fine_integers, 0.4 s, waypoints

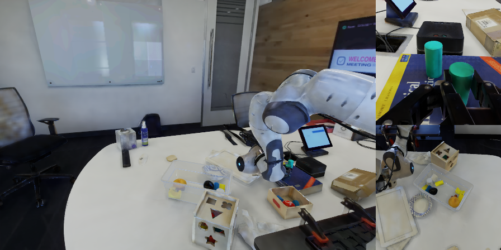R 558 -198 91, 9 -96 -27, -100 -9 0, 29. Camera -149 614 669, 89 -29 -34, -30 -95 2
55823,-19830,9063,14836,-13535,11223,2903

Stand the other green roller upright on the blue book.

55738,-19798,8792,14847,-13536,11218,5642
